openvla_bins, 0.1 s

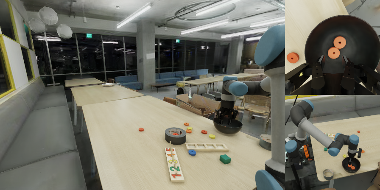R 548 180 919, 3 97 22, 100 -1 -8, 41. Camera 477, -3 -97 -24

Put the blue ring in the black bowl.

128 125 127 128 127 128 151
